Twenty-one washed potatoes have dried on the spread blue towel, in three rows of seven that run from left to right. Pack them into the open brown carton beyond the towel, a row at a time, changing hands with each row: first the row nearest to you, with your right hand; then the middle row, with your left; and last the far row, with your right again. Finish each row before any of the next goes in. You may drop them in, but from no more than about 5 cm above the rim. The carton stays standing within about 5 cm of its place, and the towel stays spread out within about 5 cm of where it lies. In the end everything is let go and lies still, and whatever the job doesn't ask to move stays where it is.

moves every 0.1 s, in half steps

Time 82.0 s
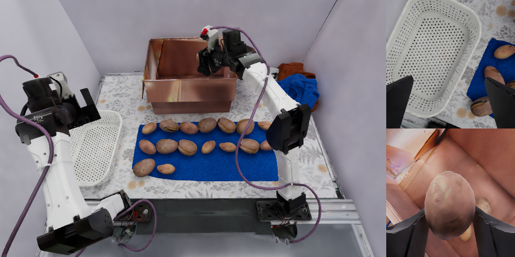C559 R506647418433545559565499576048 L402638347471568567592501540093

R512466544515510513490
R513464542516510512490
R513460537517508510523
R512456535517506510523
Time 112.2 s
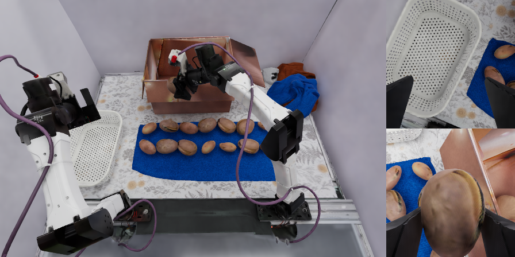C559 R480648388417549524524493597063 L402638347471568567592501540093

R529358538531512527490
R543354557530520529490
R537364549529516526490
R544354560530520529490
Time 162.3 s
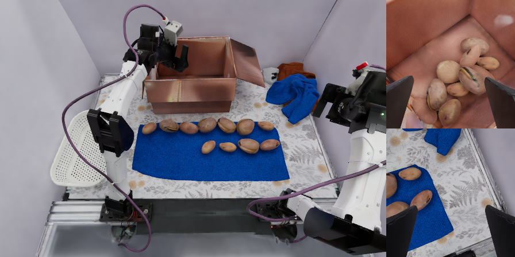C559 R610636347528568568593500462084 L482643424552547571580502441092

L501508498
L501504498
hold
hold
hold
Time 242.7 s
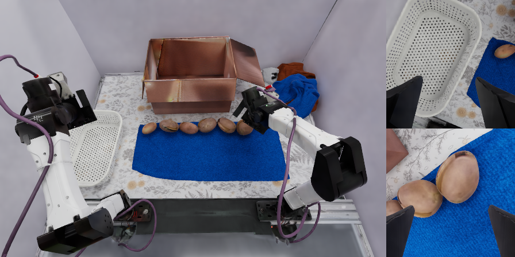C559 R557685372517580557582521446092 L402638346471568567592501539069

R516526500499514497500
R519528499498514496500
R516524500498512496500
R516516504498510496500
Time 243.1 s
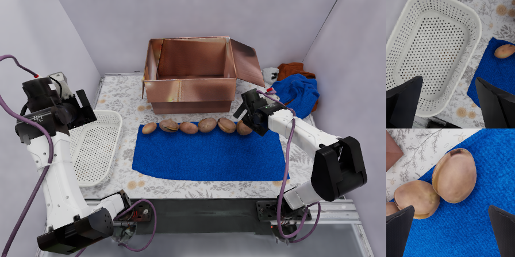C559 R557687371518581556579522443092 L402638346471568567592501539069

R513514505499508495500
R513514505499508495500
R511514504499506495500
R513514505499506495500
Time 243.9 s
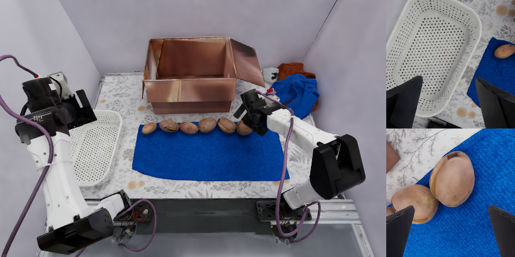C559 R558688371521581555578520441092 L402638346471568567592501539069

R503504499
hold
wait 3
R501504505493512505500
R501510510486522513500
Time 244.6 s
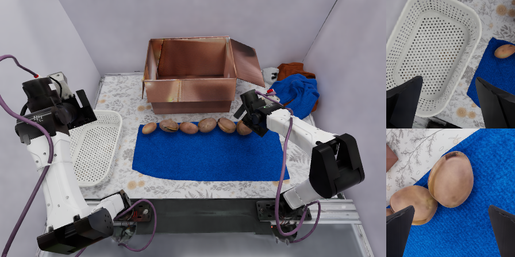C559 R559690371522582554577520439092 L402638346471568567592501539069

R502530517482528515500
R499538522483528518500
R492544518488518516500
R488540516492510514500
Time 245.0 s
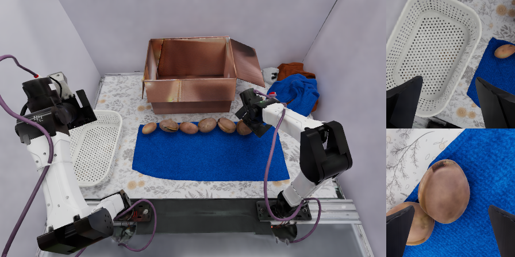C559 R561698374526586543567516427092 L402638346471568567592501539069

R485528519497502512500
R484522521501500510500
R485520519501498510500
R486520513500498507500
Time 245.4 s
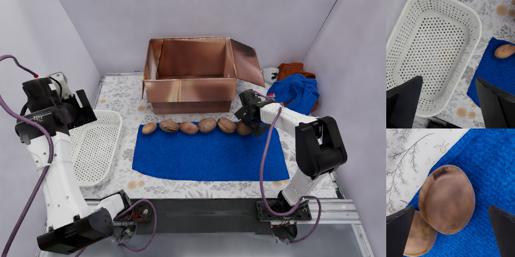C559 R561701376525587543565518426092 L402638346471568567592501539069

R488520509500498507500
R489516503499498506500
R490518501497498505500
R492520502497498505500
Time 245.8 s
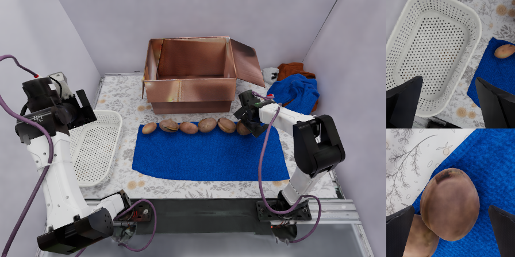C559 R561703377525586544565519426092 L402638346471568567592501539069

R492522502497498505500
R493518500497498505500
R491512499497496505500
R491506499497496505500
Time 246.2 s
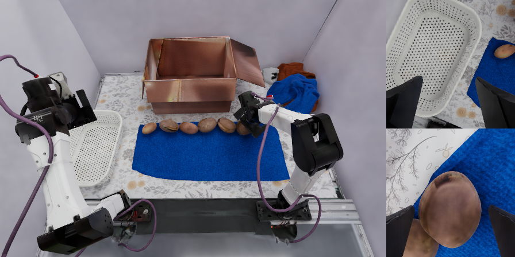C559 R561705378525586544565519426092 L402638346471568567592501539069

R490506497497496505500
R491506495495496504500
R491506495495496504500
R492506493495496504500
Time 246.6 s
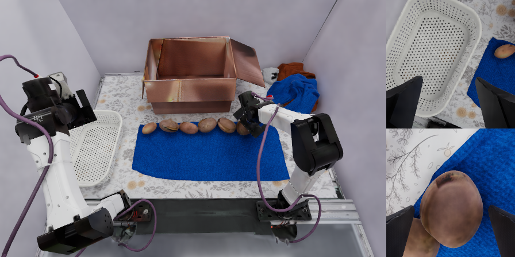C559 R560706378523587544565520426092 L402638346471568567592501539069

R496504495
R498502496
hold
hold
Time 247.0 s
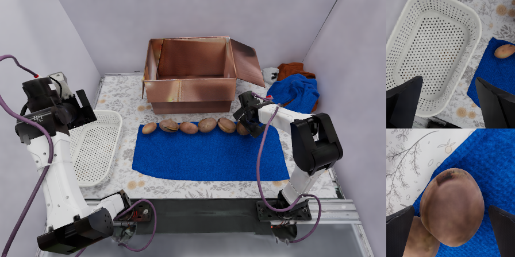C559 R559706378522588543565520427092 L402638346471568567592501539069

R501500498498500499460
R501500498498500499460
R501500498498500499460
R500500500500500500460
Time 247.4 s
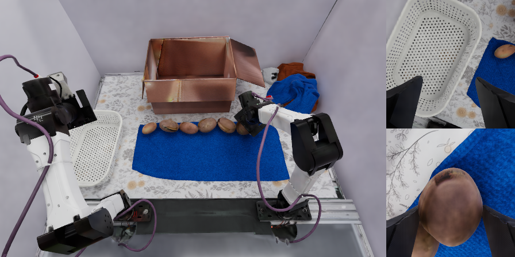C559 R559706378522588543565520427075 L402638346471568567592501539069

R500500500500500500460
R501500498500500500460
R502476501504496498490
R501452503505492496490
R500410507511486493490
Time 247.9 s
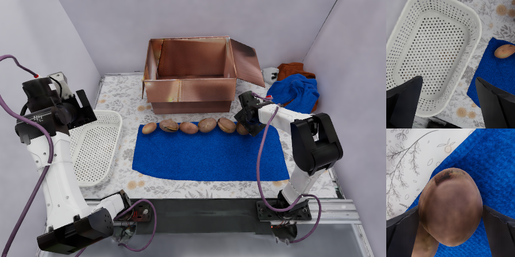C559 R560706377522588542566518428075 L402638346471568567592501539069

R500370512518480489490
R496324528529474489490
R492340537533480494490
R492334542536478493490
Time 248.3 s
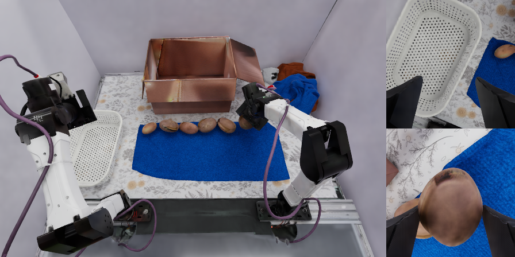C559 R560690378520585549574520436075 L402638346471568567592501539069

R493338535534478489490
R492324537534474485490
R492348534534480489490
R491334539538480490490
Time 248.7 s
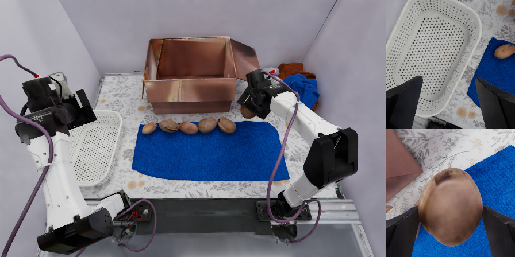C559 R559674382517580558582521446075 L402638346471568567592501539069

R490330538539478488490
R488358532533482491490
R481340545540478491490
R476336546541474489490
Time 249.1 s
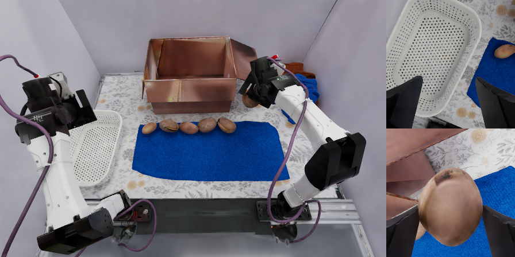C559 R559659386515574566587522457075 L402638346471568567592501539069

R478360538537480491490
R464350555542476492490
R454360564541472489490
R435354589545464486490
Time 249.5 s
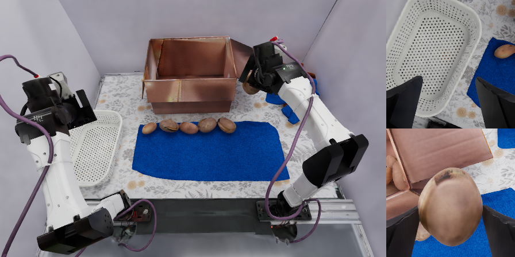C559 R556644393510565576593521470075 L402638346471568567592501539069

R442378573542472492490
R432384579542468492490
R426404573538468494490
R414400586542466494490
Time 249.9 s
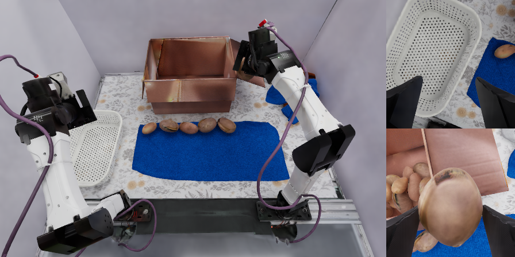C559 R550637403505558581597516482075 L402638346471568567592501539069

R410408584541468496490
R406426575540468495490
R404432572539468497490
R406438564538470499490
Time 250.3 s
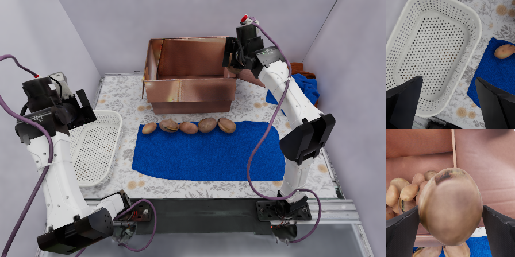C559 R539639414496554584600509499075 L402638346471568567592501539069

R406446555537472500490
R410446548536474502490
R418446538533476503490
R428438533532480505490
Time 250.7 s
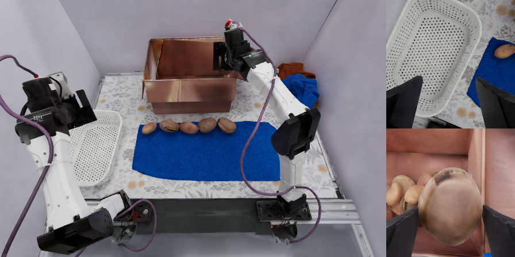C559 R530646419490554584599503510075 L402638346471568567592501539069

R437432529533484507490
R444426525532486509490
R446420522532488512490
R449422521531490513490
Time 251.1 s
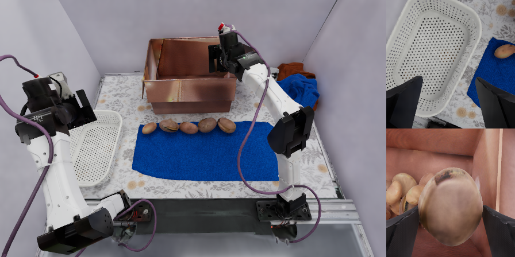C559 R527648421488554583599500514075 L402638346471568567592501539069

R449426521530490512490
R451426521530490512490
R451428521528490511490
R451426521527490513490
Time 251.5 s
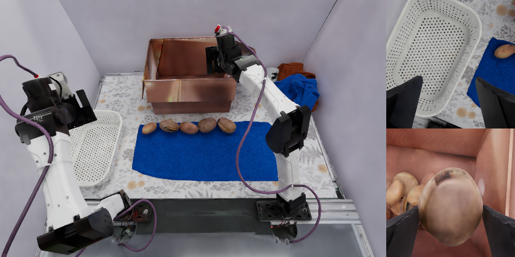C559 R524651422487554583599498517075 L402638346471568567592501539069

R454422520529492514490
R458416517529492514519
R463412513529494517519
R464410514529494517518
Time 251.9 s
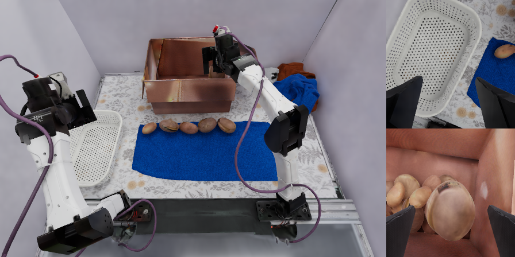C559 R523651423486552584598498518091 L402638346471568567592501539069

R467418509526494515500
R469424505523494513500
R473432503519496511500
R481444501516496509500
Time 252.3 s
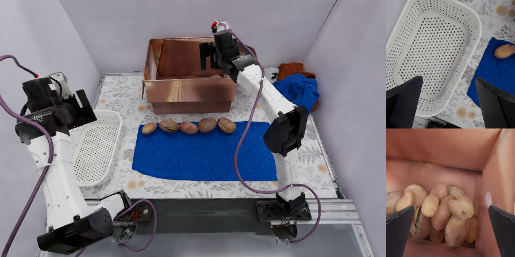C559 R519644425482545588598501520092 L402638346471568567592501539069

R494464499509498505500
R502482497
R507490495
R507494495
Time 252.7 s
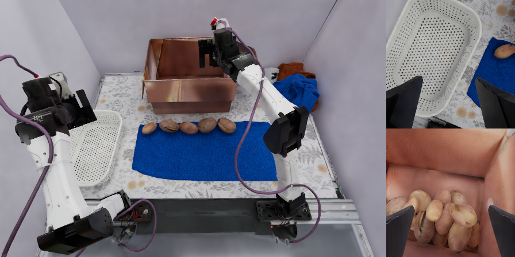C559 R518642425481542589598502520092 L402638346471568567592501539069

R506494497
R506500497
R504506498
R501510498
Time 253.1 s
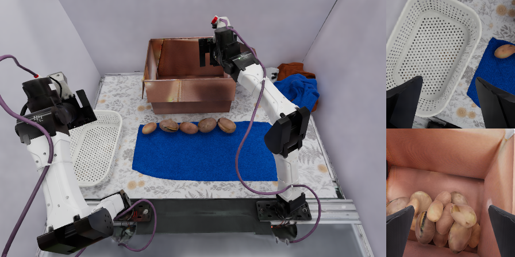C559 R518640424480541589598502521092 L402638346471568567592501539069

R501510498
R501510498
R501508498
R500506500
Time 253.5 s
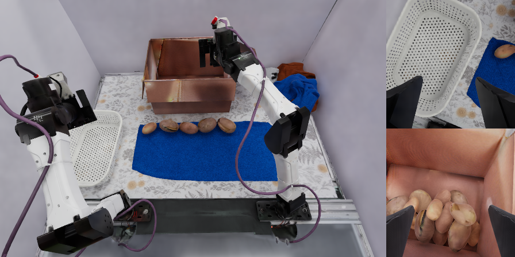C559 R518641424481542589598502521092 L402638346471568567592501539069

R500504500
R502504501
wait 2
R506494473501498498500
R515486446500494496500
R519484439500494496500
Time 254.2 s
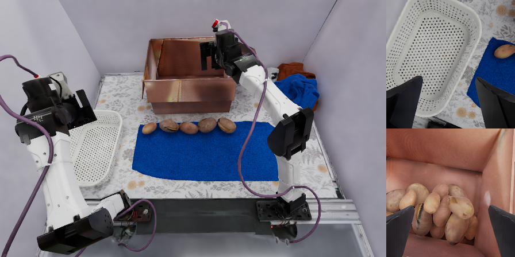C559 R520642421481544588598500521092 L402638346471568567592501539069

R522470430504492498500
R517472427506490497500
R515496426501490494500
R513514425501488494500
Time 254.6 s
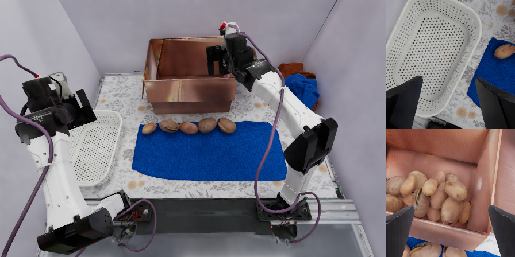C559 R525636407479544587597498525092 L402638346471568567592501539069

R512526426501488494500
R514538432500488493500
R512548440500488493500
R509556448500486496500
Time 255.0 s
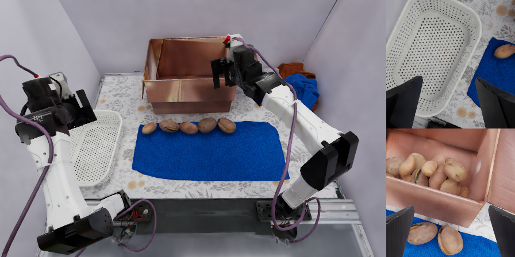C559 R529640395476545586595494530092 L402638346471568567592501539069

R510566455500486496500
R509576459499486495500
R508576466499486497500
R508574470501488498500
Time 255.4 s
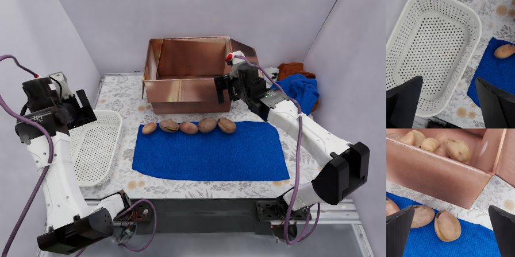C559 R532650387472549583593492536092 L402638346471568567592501539069

R509578473501488498500
R509580473501488498500
R510576478501488498500
R512580479501488498500
